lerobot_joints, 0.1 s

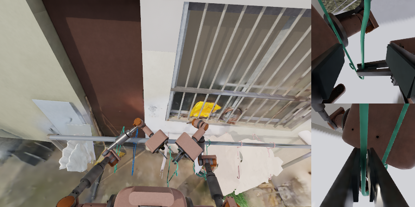R joints 161 -86 -99 -87 132 108 137, 227 -131 1749, -69 70 -18, -63 -70 -34, 7. L joints -146 -101 137 -73 -128 82 -97, 298 -107 1677, -77 -63 6, 61 -72 33, 46. Camera -49 -1 2470, 71 -2 -71, 1 -100 4
{"right_j1.pos": 161.4, "right_j2.pos": -86.0, "right_j3.pos": -99.3, "right_j4.pos": -87.3, "right_j5.pos": 132.0, "right_j6.pos": 107.9, "right_j7.pos": 136.8, "right_grip.pos": 9, "left_j1.pos": -146.4, "left_j2.pos": -101.2, "left_j3.pos": 137.4, "left_j4.pos": -72.9, "left_j5.pos": -127.6, "left_j6.pos": 82.2, "left_j7.pos": -97.4, "left_grip.pos": 59}

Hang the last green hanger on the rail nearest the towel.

{"right_j1.pos": 161.4, "right_j2.pos": -86.8, "right_j3.pos": -99.8, "right_j4.pos": -87.0, "right_j5.pos": 131.2, "right_j6.pos": 107.5, "right_j7.pos": 136.2, "right_grip.pos": 0, "left_j1.pos": -146.4, "left_j2.pos": -100.8, "left_j3.pos": 139.6, "left_j4.pos": -74.8, "left_j5.pos": -129.1, "left_j6.pos": 80.4, "left_j7.pos": -97.4, "left_grip.pos": 59}
